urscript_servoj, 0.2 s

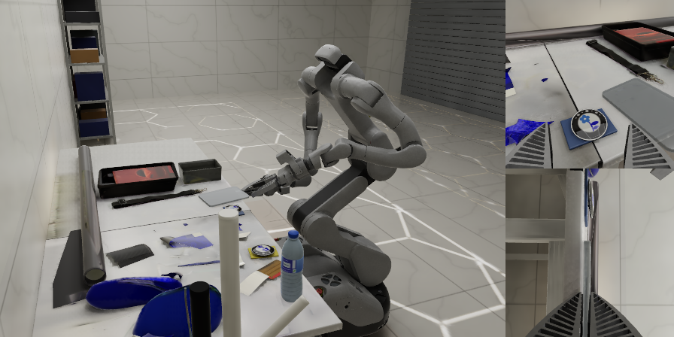R joints -81 -40 -48 -99 -53 -36 -53, 350 -150 7, 99 17 0, 0 0 100, 7. L joints 99 26 11 -154 -10 40 5, 376 65 104, 79 -36 -49, -41 -91 0, 89. Camera 976 1689 831, -32 -88 -34, -94 34 0
servoj([-1.4060, -0.7024, -0.8458, -1.7319, -0.9308, -0.6364, -0.9174]) # right
rq_move(240) # right
servoj([1.7228, 0.4535, 0.1949, -2.6924, -0.1805, 0.6996, 0.0888]) # left
rq_move(66) # left

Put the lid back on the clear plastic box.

servoj([-1.4050, -0.7039, -0.8451, -1.7356, -0.9322, -0.6392, -0.9144]) # right
rq_move(255) # right
servoj([1.7232, 0.4543, 0.1917, -2.6932, -0.1835, 0.6973, 0.0855]) # left
rq_move(62) # left
